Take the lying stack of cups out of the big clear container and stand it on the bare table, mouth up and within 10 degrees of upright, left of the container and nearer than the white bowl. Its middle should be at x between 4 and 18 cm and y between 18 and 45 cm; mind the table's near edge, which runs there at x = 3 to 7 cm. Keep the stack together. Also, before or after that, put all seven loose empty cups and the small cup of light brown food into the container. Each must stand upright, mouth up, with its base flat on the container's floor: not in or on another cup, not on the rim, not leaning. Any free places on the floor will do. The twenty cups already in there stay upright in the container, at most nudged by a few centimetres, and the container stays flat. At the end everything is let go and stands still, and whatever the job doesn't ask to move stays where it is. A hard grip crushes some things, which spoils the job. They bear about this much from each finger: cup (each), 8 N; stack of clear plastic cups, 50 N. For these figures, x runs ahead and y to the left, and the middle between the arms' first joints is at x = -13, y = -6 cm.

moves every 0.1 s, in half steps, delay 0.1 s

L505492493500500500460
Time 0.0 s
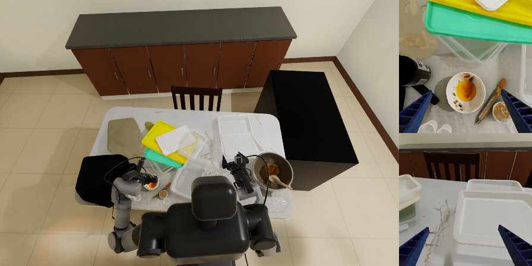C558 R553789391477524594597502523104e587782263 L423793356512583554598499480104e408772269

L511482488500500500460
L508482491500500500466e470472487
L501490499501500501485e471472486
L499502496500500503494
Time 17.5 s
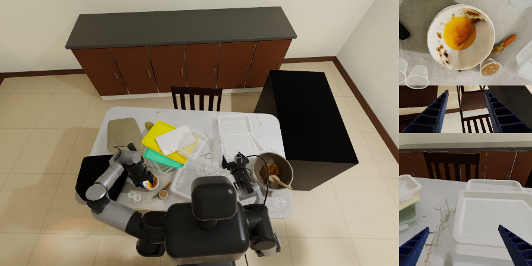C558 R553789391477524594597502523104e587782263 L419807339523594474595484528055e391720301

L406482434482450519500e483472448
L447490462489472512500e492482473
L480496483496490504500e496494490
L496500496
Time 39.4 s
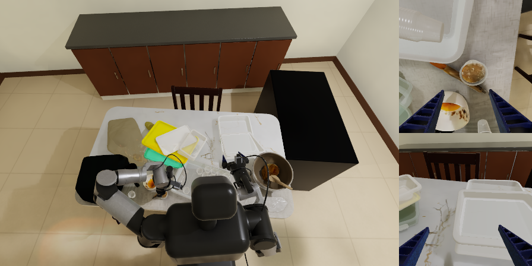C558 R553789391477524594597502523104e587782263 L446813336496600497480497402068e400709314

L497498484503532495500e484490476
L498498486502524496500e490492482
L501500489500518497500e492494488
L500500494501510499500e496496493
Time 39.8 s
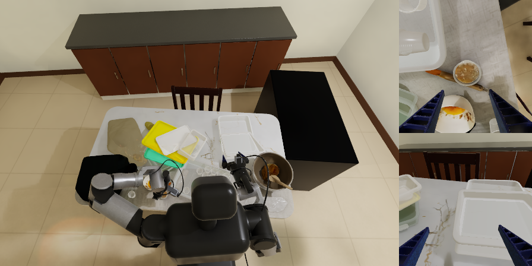C558 R553789391477524594597502523104e587782263 L445813333499600499459499409068e397707309

Le499498496
hold
hold
hold
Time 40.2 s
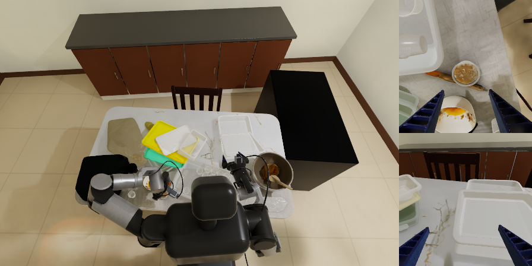C558 R553789391477524594597502523104e587782263 L445813332500600500457500410068e397707309

hold
L499512501
L499524501
L499530499
L499530499e497532503
L499530499e494536500
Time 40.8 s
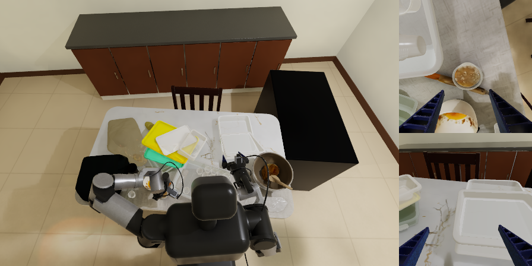C558 R553789391477524594597502523104e587782263 L445817333500600500456500410068e397709310

L500530497
L501530499
L501528499
L499530496
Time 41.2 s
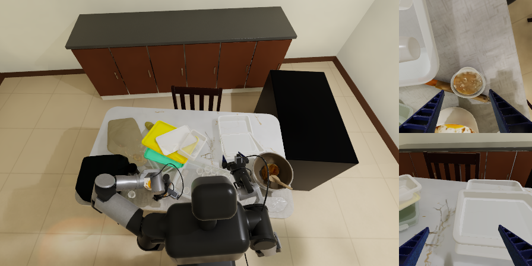C558 R553789391477524594597502523104e587782263 L445823333500600500456500410068e397714311

L499532496
L499522496
L500514497e496522496
L501512499e496522496
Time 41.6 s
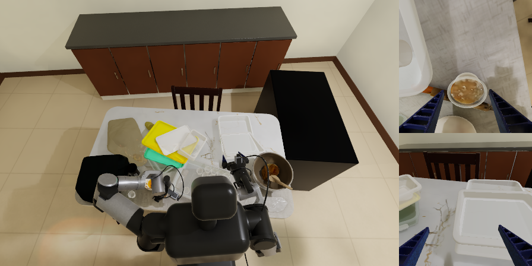C558 R553789391477524594597502523104e587782263 L444827333500600500456500410068e398717312

L503508497499500499495
L501504499500500500495
L500502500500500500495
L501500499500500500495
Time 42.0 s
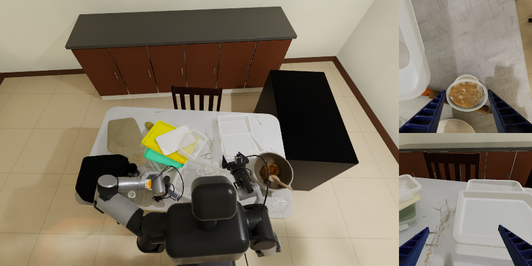C558 R553789391477524594597502523104e587782263 L444829333500600500456500410064e397720311

L501500499500500500495
L501500499500500500495
L500502500500500500495
L500500500500500500495
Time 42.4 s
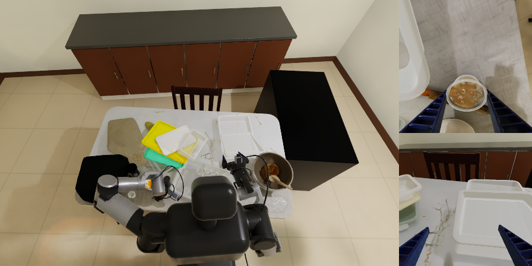C558 R553789391477524594597502523104e587782263 L444829333500600500456500410057e397720311

hold
hold
hold
hold
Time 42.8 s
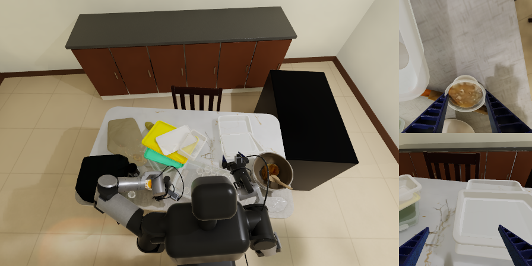C558 R553789391477524594597502523104e587782263 L444829333500600500456500410053e397720311

hold
L503488497
L506478497
L504482499
L500480500
L499474499
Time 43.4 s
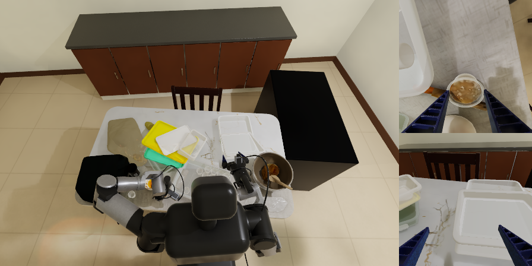C558 R553789391477524594597502523104e587782263 L445825332500600500456500410053e397718311

L500470503
L500470503
L500480503
L501480501
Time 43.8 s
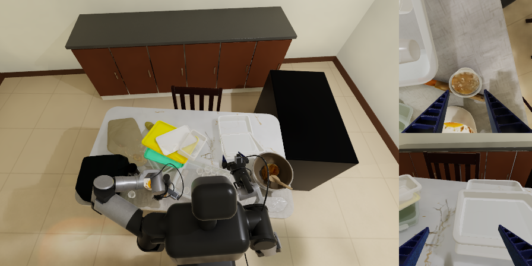C558 R553789391477524594597502523104e587782263 L445820332500600500456500410053e396715309

L503474500500498500500
L504470504
L504470504
L503470503500498500500
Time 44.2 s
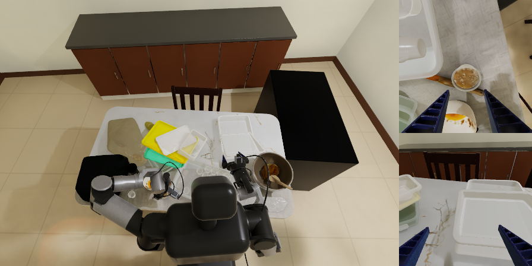C558 R553789391477524594597502523104e587782263 L446815332500600500457500410053e396712309

L503476503
L508480506500494500500
L514480509500490500500
L519478512501490499500
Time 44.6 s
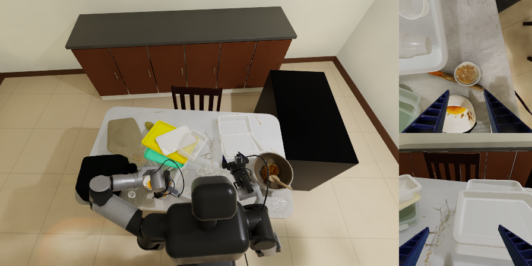C558 R553789391477524594597502523104e587782263 L447810333500600499460499408053e396710309

L519478512501490499500
L518478511500490500500
L512486508
L505494506
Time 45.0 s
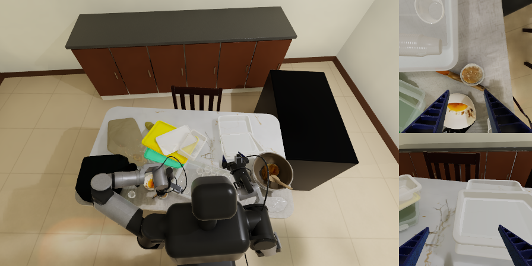C558 R553789391477524594597502523104e587782263 L450806335500600500467500406053e398709311

hold
hold
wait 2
L496510498500502500521
L492518497500506500521
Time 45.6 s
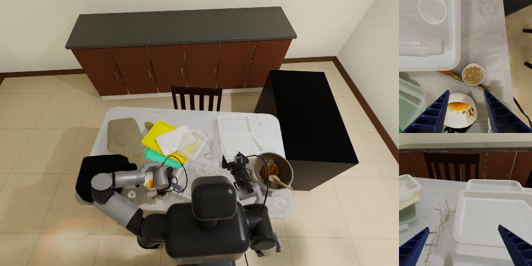C558 R553789391477524594597502523104e587782263 L451806336500600500467500406057e398709311

L488522492499506501512
L488518492
L489518494500502500500
L489516494499504499500
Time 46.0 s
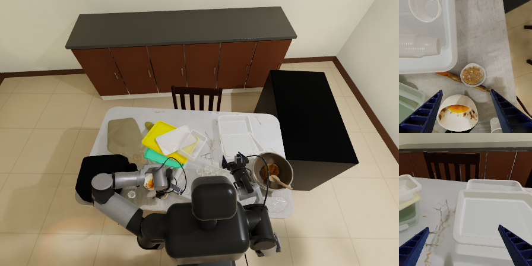C558 R553789391477524594597502523104e587782263 L449809335500600500463500407073e398710311

L491516492
L490514495500502500500
L492514494
L493512493499502501500
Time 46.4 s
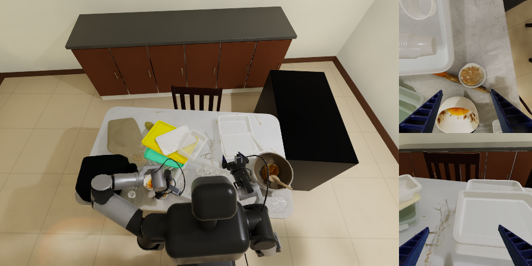C558 R553789391477524594597502523104e587782263 L448812335500600501461501408073e397711310

L495510494
L495508497500502500495
L493508495500502500495
L492508494
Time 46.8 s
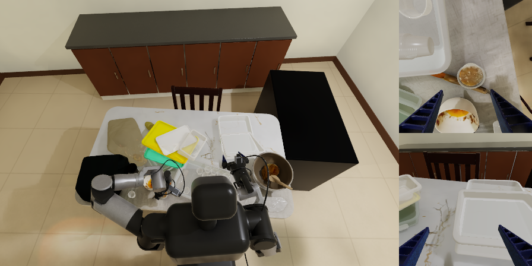C558 R553789391477524594597502523104e587782263 L447813334500600501460500409071e397711310

L495508494
L496508496497502500500
L496508496
L496508496
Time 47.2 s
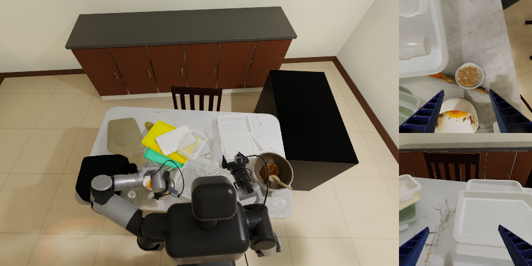C558 R553789391477524594597502523104e587782263 L446814334500600500458500409069e396712309

L495510494500502500500
L496508496
L495508494
L495508497
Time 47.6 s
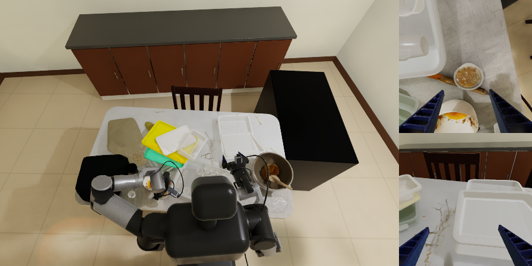C558 R553789391477524594597502523104e587782263 L446816334500600500457500410069e396712309

L493508495500502500500
L493508495
L496506496
L499502496
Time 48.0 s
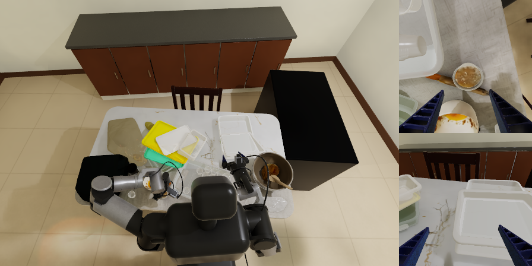C558 R553789391477524594597502523104e587782263 L445817333500600501456500410069e396713308

L499502496
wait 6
L500510500500500500495
L500518500500500500495
L501520499
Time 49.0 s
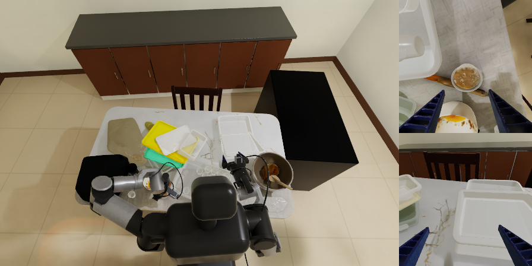C558 R553789391477524594597502523104e587782263 L445818333500600500457500410066e396713309

L500514500
L500514500
L500514500
L501514499
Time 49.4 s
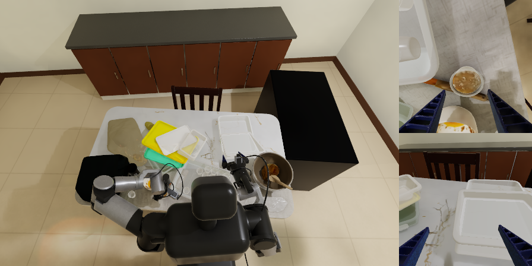C558 R553789391477524594597502523104e587782263 L444821333500600500457500410064e396715309

L500514500
L500512500
L500510500
L503508500
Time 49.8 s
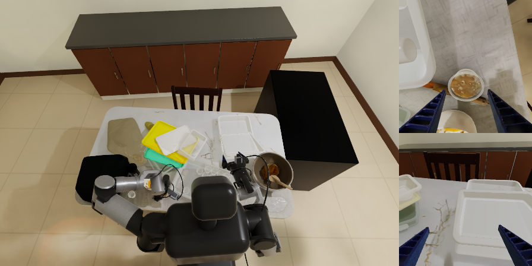C558 R553789391477524594597502523104e587782263 L444824333500600500457500410064e396717310

L503508500
L501508501
L500508500
L500508500
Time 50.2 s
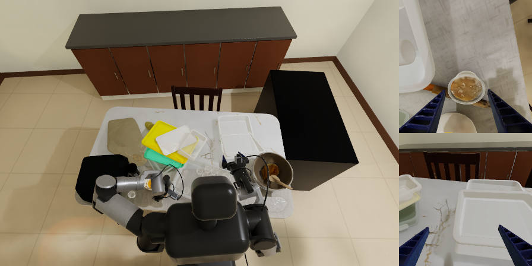C558 R553789391477524594597502523104e587782263 L445825333500600500457500410064e397718311

L500508500
L501508501
L501508501
L500506500
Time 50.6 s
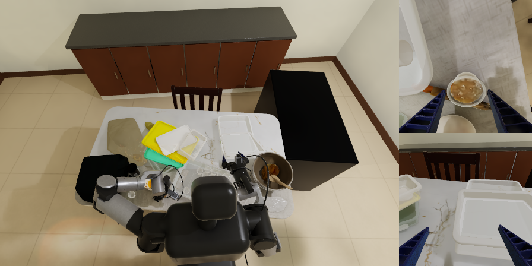C558 R553789391477524594597502523104e587782263 L445827333500600500457500410064e397718311

L500504500
L503506500
L503508500
L500508500
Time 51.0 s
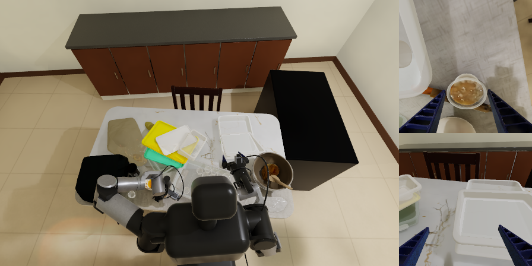C558 R553789391477524594597502523104e587782263 L445828333500600500457500410064e397719311

L500506500
hold
hold
hold
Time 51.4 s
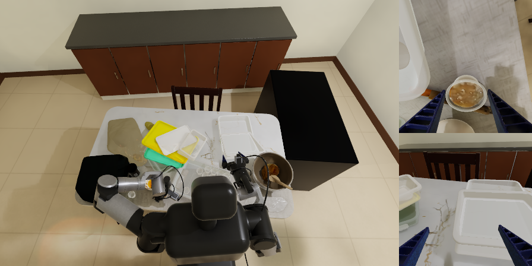C558 R553789391477524594597502523104e587782263 L445829333500600500457500410064e397720311

hold
L500500500500500500495
L500500500500500500495
L500500500500500500495
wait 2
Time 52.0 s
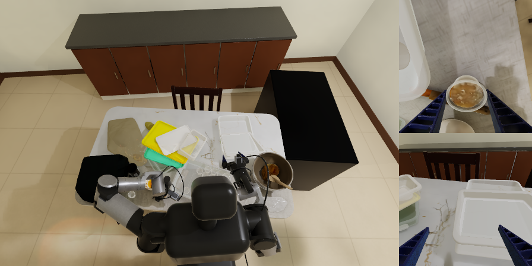C558 R553789391477524594597502523104e587782263 L445829333500600500457500410058e397720311

hold
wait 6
L500500500500500500495
L500500500500500500495
hold
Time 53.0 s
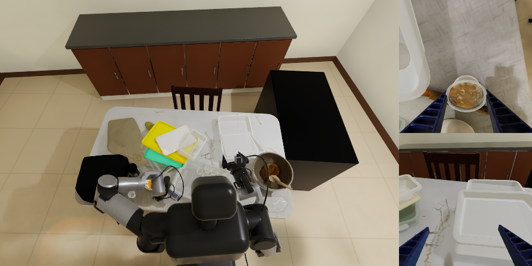C558 R553789391477524594597502523104e587782263 L445829333500600500457500410055e397720311

hold
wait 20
L500488500
L500476500
L501476504
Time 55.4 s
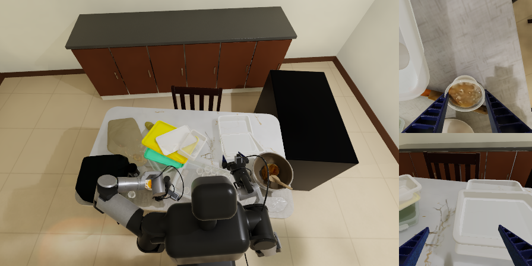C558 R553789391477524594597502523104e587782263 L445827332500600500457500410053e397719311

L501488504
L500496503
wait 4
L500498503500500500507
L500498500500500500507
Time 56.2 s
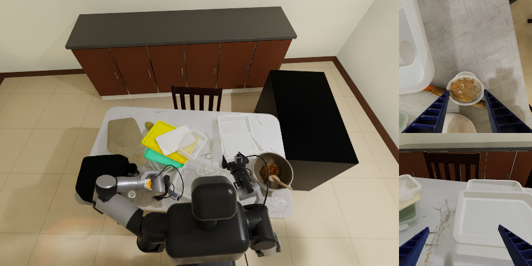C558 R553789391477524594597502523104e587782263 L445825333500600500457500410054e397718311

hold
hold
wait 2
L500504500
L500506500
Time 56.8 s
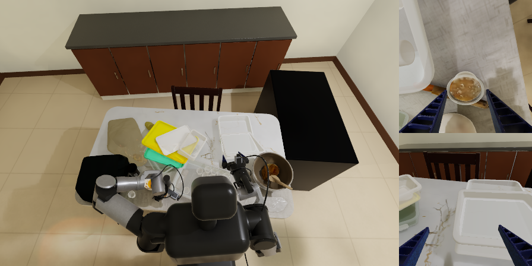C558 R553789391477524594597502523104e587782263 L445825333500600500457500410060e397718311

L500508500
L500508497
L502510496
L500510494
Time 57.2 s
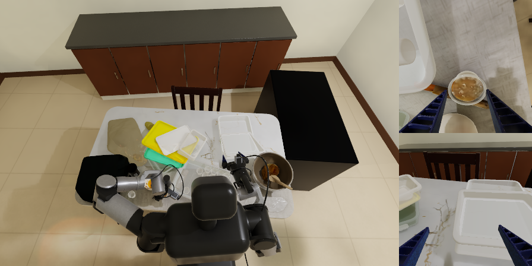C558 R553789391477524594597502523104e587782263 L445826334500600501457501410060e397718311

L500510494
L499510496
L502510496497500500496
L500508497
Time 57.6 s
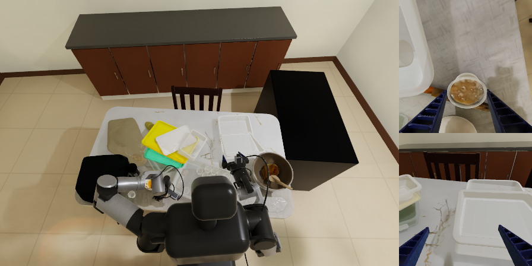C558 R553789391477524594597502523104e587782263 L445827333500600501457500410059e397719311

L500508494
L500508494
L500506494500500500495
L499504496500500500495
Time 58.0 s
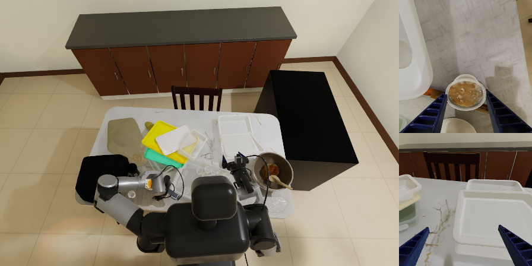C558 R553789391477524594597502523104e587782263 L445828334500600500457500410055e397720312

L500504494
L500502494
L500502494
L500502494
L500502494
L499502496
L500502497
